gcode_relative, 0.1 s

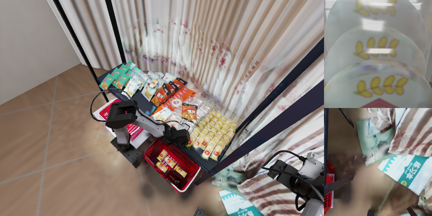R 275 -354 306, 45 1 -89, -1 -100 -1, 94. L 283 86 37, 63 -3 -78, -3 -100 1, 81. Camera -85 -67 867, 45 38 -81, 65 -76 0

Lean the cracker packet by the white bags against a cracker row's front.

T2 G91 G1 X-1.6 Y0.3 Z3.3 A-0.5 B-0.4 C-0.2 S81.4
